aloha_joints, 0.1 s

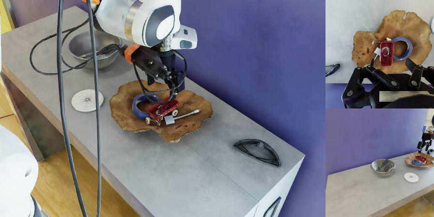R joints 6 18 4 -131 -2 150 15, 520 89 116, -1 1 -100, 6 100 1, 88. Camera -42 -422 788, 53 48 -70, 67 -74 0
[0.099, 0.318, 0.063, -2.293, -0.040, 2.612, 0.268, 1.00]

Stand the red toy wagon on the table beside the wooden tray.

[0.111, 0.343, 0.052, -2.271, -0.061, 2.622, 0.293, 1.00]
